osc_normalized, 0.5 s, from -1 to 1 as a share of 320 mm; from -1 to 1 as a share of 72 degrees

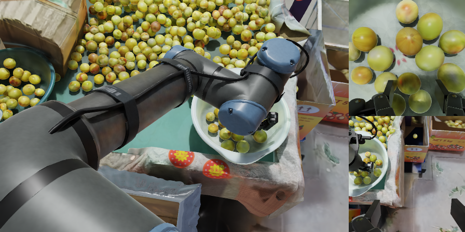R 372 -365 410, 46 0 -89, -1 -100 0, 88. L 526 -155 52, 0 0 -100, -10 -100 0, 55. Camera 154 15 757, 49 3 -87, 8 -100 1

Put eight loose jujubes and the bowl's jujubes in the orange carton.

[0.000, 0.000, 0.000, 0.000, 0.000, 0.000, -1.00, -0.057, 0.209, 0.287, 0.000, 0.002, -0.036, -0.27]
